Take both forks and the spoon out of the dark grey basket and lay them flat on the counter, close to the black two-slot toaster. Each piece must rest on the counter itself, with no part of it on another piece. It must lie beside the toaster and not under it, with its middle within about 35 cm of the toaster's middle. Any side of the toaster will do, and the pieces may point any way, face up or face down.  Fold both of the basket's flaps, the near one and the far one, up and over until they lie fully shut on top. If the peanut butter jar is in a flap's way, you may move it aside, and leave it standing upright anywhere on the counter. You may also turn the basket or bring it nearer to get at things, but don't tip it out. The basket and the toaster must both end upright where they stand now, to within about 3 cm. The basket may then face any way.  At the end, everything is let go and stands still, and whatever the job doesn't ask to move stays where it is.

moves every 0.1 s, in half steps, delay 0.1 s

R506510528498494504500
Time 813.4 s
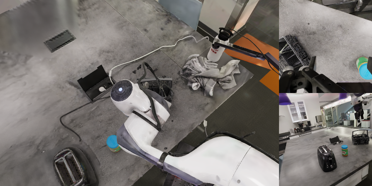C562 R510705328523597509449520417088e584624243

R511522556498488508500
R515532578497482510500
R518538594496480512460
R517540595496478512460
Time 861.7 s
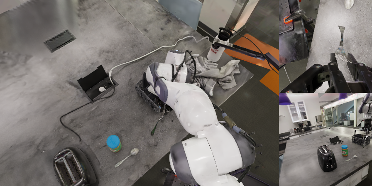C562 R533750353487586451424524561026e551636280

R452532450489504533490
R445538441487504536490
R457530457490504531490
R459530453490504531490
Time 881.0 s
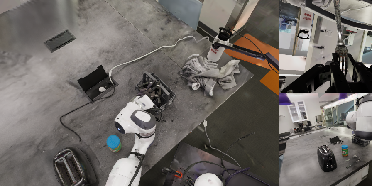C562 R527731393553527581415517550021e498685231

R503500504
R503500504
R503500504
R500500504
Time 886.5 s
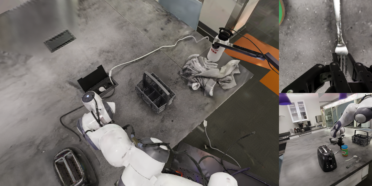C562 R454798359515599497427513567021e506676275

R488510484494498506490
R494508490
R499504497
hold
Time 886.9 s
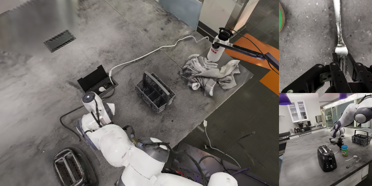C562 R452800357512599495426513567021e506676275

hold
hold
hold
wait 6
R501498498501500498520
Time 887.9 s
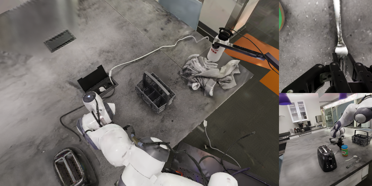C562 R452800357512599494426513566021e506676276

R501498498501500498520
R501498498501500498520
R501498498501500498511
hold
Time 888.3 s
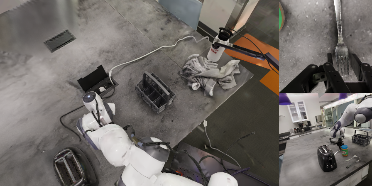C562 R452800357512599494426513566039e506676276

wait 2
R504498500
R504498500
R504498500
R504498502
hold
R506452501500506500500
R508406502502510501500
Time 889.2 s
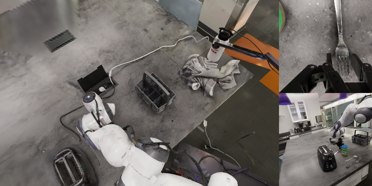C562 R452799357512599495427512567040e507675275

R530404495502526501500
R550416483499540502500
R570448474497548501500
R580472470497552501500
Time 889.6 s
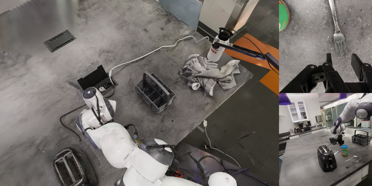C562 R457787359511599497438509578040e509667272

R579486472499554502460
R570488474502556505460
R564488478503558506464
R560484480504558509473
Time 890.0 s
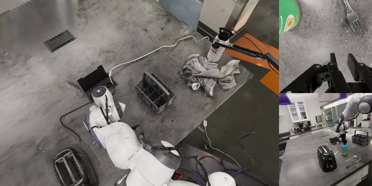C562 R468786357511599495458509590022e512661269

R560482482504558509483
R560480482506558510493
R559480484506558510500
R558480485506558510500
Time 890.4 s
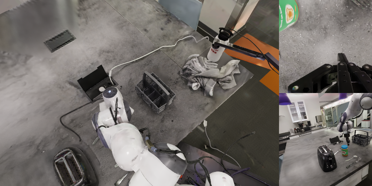C562 R480785355509599495486506599000e515655266

R555480486505556512500
R556478489505556512500
R557478492506556514500
R555476495508558515500
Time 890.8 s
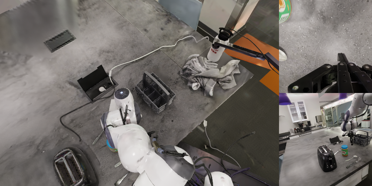C562 R491783353506600496514503599000e518650264

R556474498510556519500
R556472501509556521500
R556472505511554526500
R555470507512554529500
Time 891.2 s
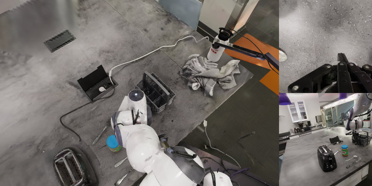C562 R504782353500600500544500590000e524644262

R557468512513552532500
R555464516514550533500
R554462522515548535500
R554462526518546539500
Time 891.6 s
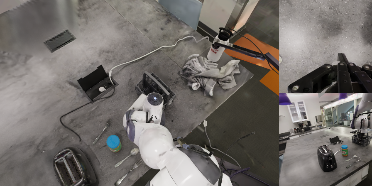C562 R514781353491599507563501577000e531639263

R555460534519542542500
R556458539521538545500
R555456545523536546500
R555454550526534545500
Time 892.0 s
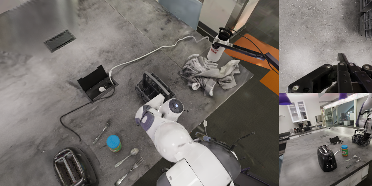C562 R526779355477596518579507561000e541634266

R555452554528534545500
R554450556529532543500
R550452556530530541500
R539454555527524539500
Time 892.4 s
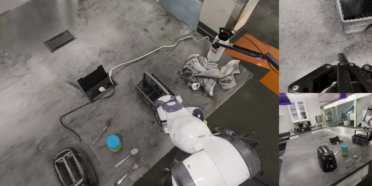C562 R538777358464587535588519544000e552631270

R532454555524520536500
R517458552520512526500
R512460550520512522500
R508462549519510519500
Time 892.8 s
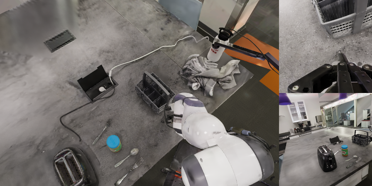C562 R543775360459580543589526537000e557630271

R510464549519510519500
R514464550519508519500
R517464550520508518500
R518464551518508517500
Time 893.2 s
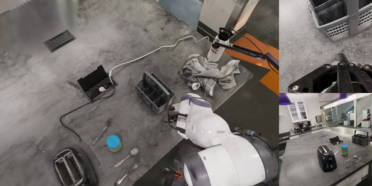C562 R545775361456577547589531533000e559630271

R518462551519510515500
R512462550518508512500
R508464549517504511500
R502466547516502508500
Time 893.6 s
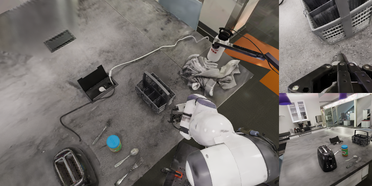C562 R548774361455574550589534530000e560630271

R502466547516502508500
R503468545515502506500
R503468545515500506500
R505470541513500505500
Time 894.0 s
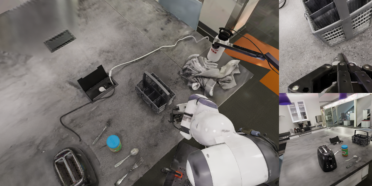C562 R547773363454572552589535531000e561630271

R504476531510502503500
R501486519
R496496507
R496502500
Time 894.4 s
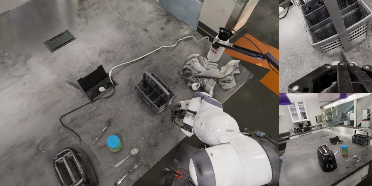C562 R548769368453568556588535532000e562629271

R497506496
R497506496
R497506496
R497506496
R497506496
R497506496
R497506496
R500506496
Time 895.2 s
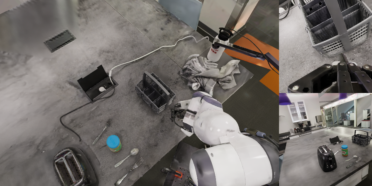C562 R548769368452568556588535532000e562629271

R502506496
R504506497
R503504499
hold
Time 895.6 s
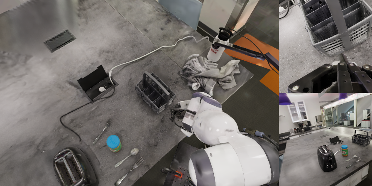C562 R548770367453568556588535532000e562629272

hold
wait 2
R488526510
R479552518
R478556520
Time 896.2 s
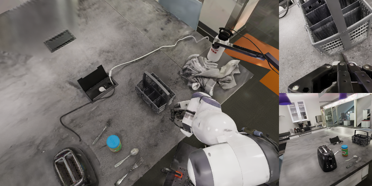C562 R547771367453568556588535531000e560630272

R478574529
R478584536
R484572534
R481578535
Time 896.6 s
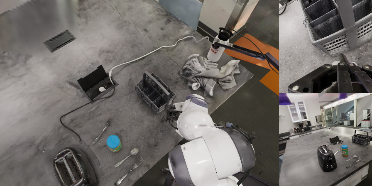C562 R542779369453568556588535532000e548636278

R475582534
R480564530
R478546520
R476528512
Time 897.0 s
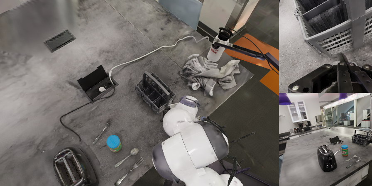C562 R539790372454569555589534532000e538645284

R469510506
R466500500
R465496497
R465494493
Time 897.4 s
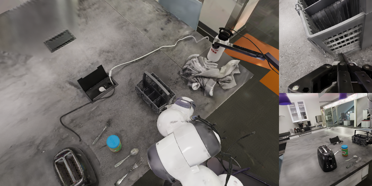C562 R534792372453569555588534532000e535647285

R464492490
R463490489
R461484488
R459478487
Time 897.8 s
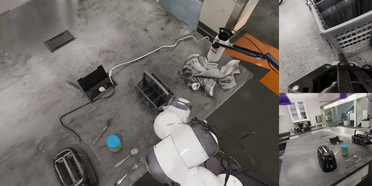C562 R528793370453569555588535531000e533647283

R456466485
R455454483
R455436483
R458420482
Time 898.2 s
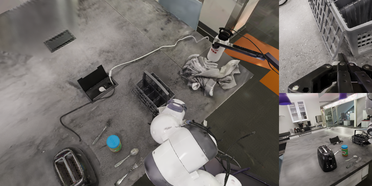C562 R523791368453569555588535531000e533646280

R469406486
R482396491
R503392499
R518392505
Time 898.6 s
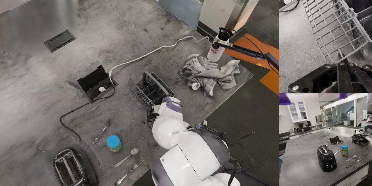C562 R517782367455570556589534530000e538639275

R534404516
R546414524503496504500
R547438523
R542458518
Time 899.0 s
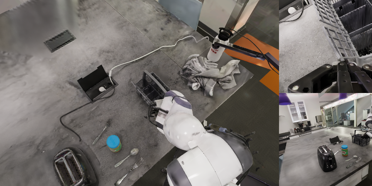C562 R521770371454569556589533531000e548633272

R535472512
R527482505
R522484505
R521484507
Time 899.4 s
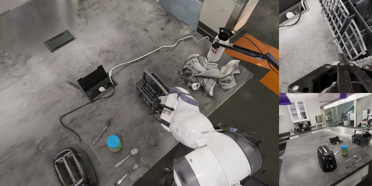C562 R525767373454569557589534531000e552632272

R522482510
R518482509
R514480508
R508480506
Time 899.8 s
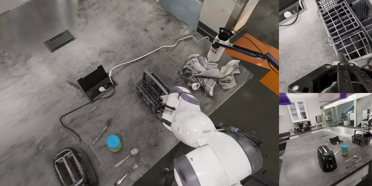C562 R528768374455569556589533531000e552632272

R504480505
R504482505
R504482505
R504482505
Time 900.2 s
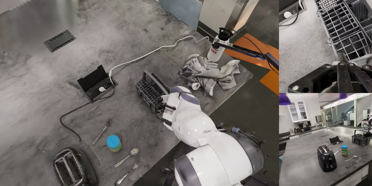C562 R528767374455569556589533531000e553632272

R501486503
R500492500
R497500496
R498506495
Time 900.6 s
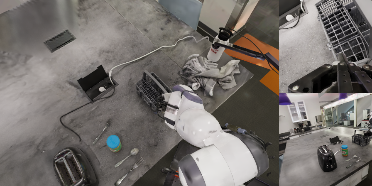C562 R529764376453568556588535532000e555631272

R499508493
R500506496
R499504497
hold
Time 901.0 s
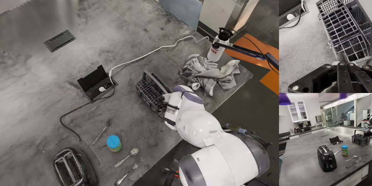C562 R528765375453568556588535532000e556631272

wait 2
R526478480502496496500
R551452459504492493500
R573462464512484486500
R580472477519476481500
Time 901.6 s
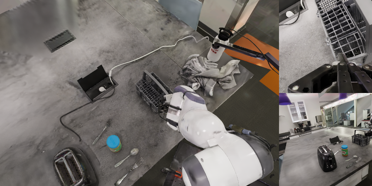C562 R532764373453569555588533534000e558630271

R575492490524470476500
R568510500525468470500
R553520508526464468500
R544524510526464468500
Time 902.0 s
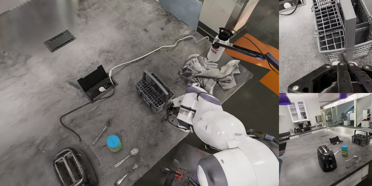C562 R544763371453568556584517551000e566628269

R543526514527464467500
R543528516525464466500
R543528516526464464500
R542528518526464464500
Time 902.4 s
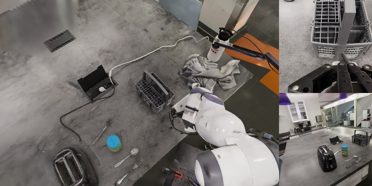C562 R548765372452568556576500565000e565629271

R532522517519474474500
R532520517518476475500
R529516518518478475500
R530514520518478475500
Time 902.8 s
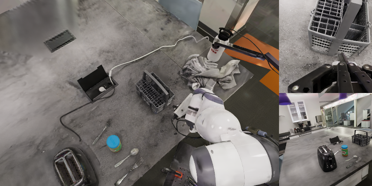C562 R551768372452568556566485574000e563630273

R525510520515484481500
R525510520514486482500
R525512520515484481500
R529512522516482479500
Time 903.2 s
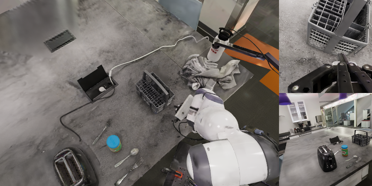C562 R553769373453568556558476578000e561631274

R529512522516484479500
R524510519511488483500
R519508519507494488500
R515506519505496491500
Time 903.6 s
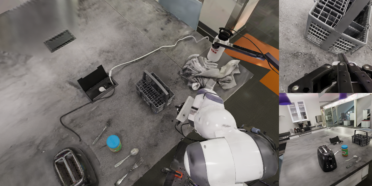C562 R556770373453568556550468581000e560631275

R513504518504498493500
R512502516504498493500
R512502516504498493500
R511502513503500495500
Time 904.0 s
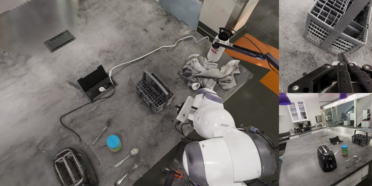C562 R556770374453568556549467581000e559632276

R509502509
R506502506
hold
hold
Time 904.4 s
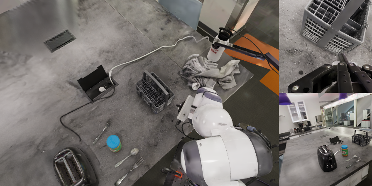C562 R557770375454569557548465581000e558632277

hold
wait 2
R491524513
R481550526
R481556526
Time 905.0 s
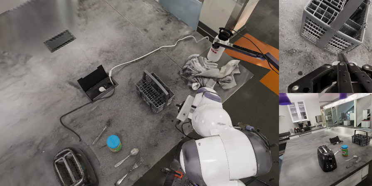C562 R557771376454568557549465580000e557633278

R480578530
R478590536
R481576531
R484582539
